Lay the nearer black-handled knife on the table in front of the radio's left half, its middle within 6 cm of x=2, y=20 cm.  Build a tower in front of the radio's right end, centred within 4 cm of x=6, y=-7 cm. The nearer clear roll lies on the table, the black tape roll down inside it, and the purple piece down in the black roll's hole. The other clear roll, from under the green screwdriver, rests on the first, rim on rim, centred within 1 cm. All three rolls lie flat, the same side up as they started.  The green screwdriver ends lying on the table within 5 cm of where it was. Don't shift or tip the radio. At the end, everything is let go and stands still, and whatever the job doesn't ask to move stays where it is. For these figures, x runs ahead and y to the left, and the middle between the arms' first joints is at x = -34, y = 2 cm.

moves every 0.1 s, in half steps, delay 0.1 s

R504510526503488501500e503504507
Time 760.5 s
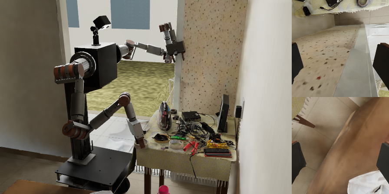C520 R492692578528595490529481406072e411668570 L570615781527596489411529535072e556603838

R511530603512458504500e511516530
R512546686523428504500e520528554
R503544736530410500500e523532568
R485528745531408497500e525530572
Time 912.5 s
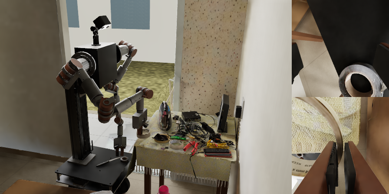C520 R490701628500600500463500407006e444641568 L445808731499580440443549566072e431683813

L494504502503508501500e508504504
L495506504504508500500e510504503
L497506503506510500500e511504502
L495508504508512499500e513506501
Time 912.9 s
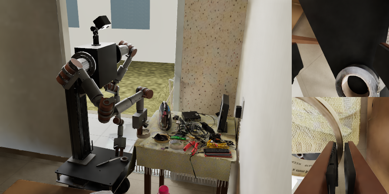C520 R490701628500600500463500407006e444641568 L443809732495582443447546571072e433683813

L501508504508510499500e516506503
L502508506510510498500e516506503
L507508508509510495500e516506503
L510508509510512492500e518506502
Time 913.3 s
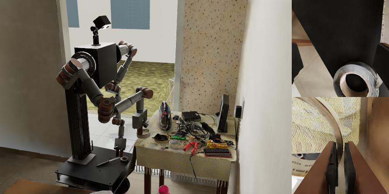C520 R490701628500600500463500407006e444641568 L443811733492586449453542578072e436685814

L514508508510510492500e520506501
L518506504509508490500e519506499
L521506505509506490500e519506499
L522504500506508487500e518506502
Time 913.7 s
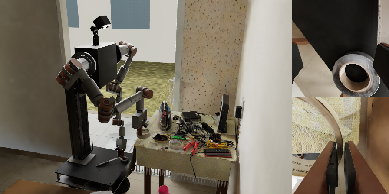C520 R490701628500600500463500407006e444641568 L446813735493589456459538583072e439686814

L522502500506506487500e517504500
L521500499506504487500e515504501
L521498494501504487500e515504501
L521496492500504487500e513504501
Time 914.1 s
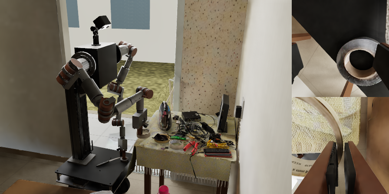C520 R490701628500600500463500407006e444641568 L451813735501592460467538586072e443687814

L517496494500502489500e511502502
L514496493500504489500e511502500
L511496494499502492500e509502501
L509496495e505502502
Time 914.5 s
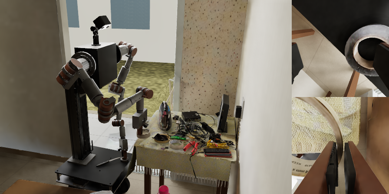C520 R490701628500600500463500407006e444641568 L455812734508592461472540587072e446688814

L503498497499502498500e503500501
Le500500500
hold
hold
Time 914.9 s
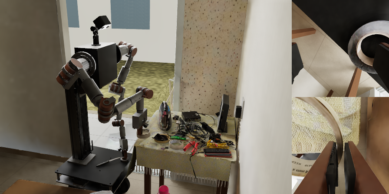C520 R490701628500600500463500407006e444641568 L456812733509591460473541587072e446688814

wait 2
L500502500
L503504501
L503504501
L503504501
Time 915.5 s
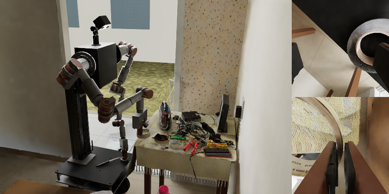C520 R490701628500600500463500407006e444641568 L456813734509591460473541587072e447688814

L500504500e526504501
L500504500e530506500
L502504499
L503506501
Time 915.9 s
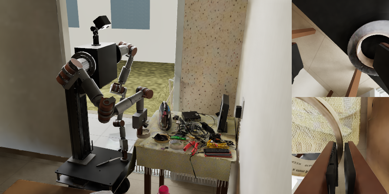C520 R490701628500600500463500407006e444641568 L456813733509591460473541587072e450688814

L502506499
L500504500
L500502500e520502497
L500504500e525504497
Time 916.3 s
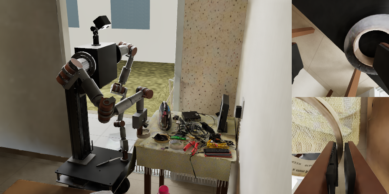C520 R490701628500600500463500407006e444641568 L456814734509591460473541587072e452689813

L501504497
L500504500
L500504500
L500504500
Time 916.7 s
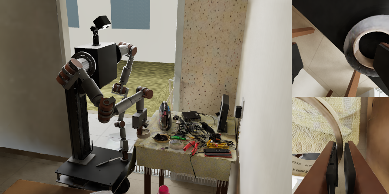C520 R490701628500600500463500407006e444641568 L457815734510591461473540587072e455689812

L500504500
L501504502e519502493
L500504500e521502492
L501504497
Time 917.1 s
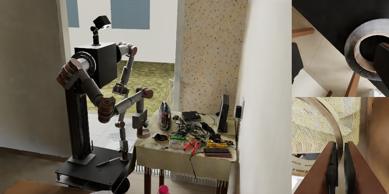C520 R490701628500600500463500407006e444641568 L456816733509591460472541587072e456689811

L503506501
hold
L500500500
L500500500500500500500
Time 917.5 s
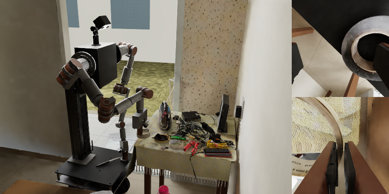C520 R490701628500600500463500407006e444641568 L456817734510591461472540587072e458689810

hold
hold
L500498500
L500494500499502498500
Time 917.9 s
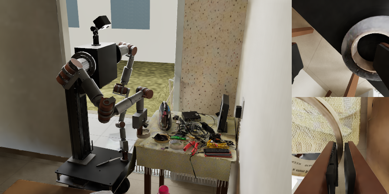C520 R490701628500600500463500407006e444641568 L456817734509591461472540587072e458689810

L499496498
L499498498
L500498496
L500500496
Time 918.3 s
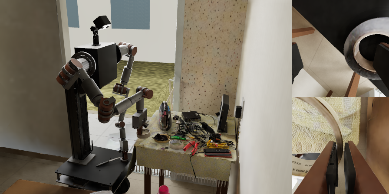C520 R490701628500600500463500407006e444641568 L456816734510591460473541587072e457689811

L502500495
L500500496
L499502498
hold
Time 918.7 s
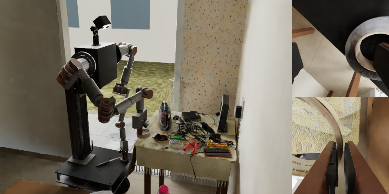C520 R490701628500600500463500407006e444641568 L457816733510591460474541587072e457689810

L502502499
L502504499
hold
L499502498
